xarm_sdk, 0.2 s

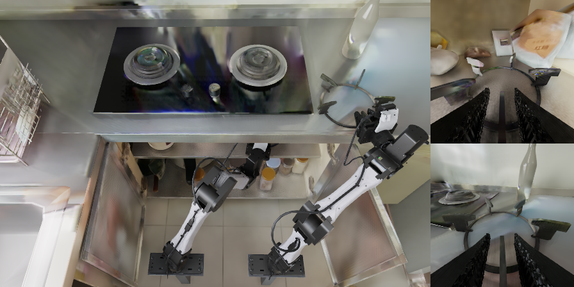R 376 -433 399, 96 24 -13, 24 -97 -1, 42. L 514 -156 46, 96 -26 -13, -26 -96 -1, 42. Camera -238 5 1218, 52 3 -85, 2 -100 -2
right.set_servo_cartesian([376.0, -433.3, 399.1, -176.3, -82.4, 10.3])
right.set_gripper_position(378)
left.set_servo_cartesian([514.2, -156.3, 45.8, -173.5, -82.4, -21.8])
left.set_gripper_position(382)

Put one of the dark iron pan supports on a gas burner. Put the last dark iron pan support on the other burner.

right.set_servo_cartesian([376.0, -434.0, 397.6, -174.0, -82.3, 8.1])
right.set_gripper_position(370)
left.set_gripper_position(372)
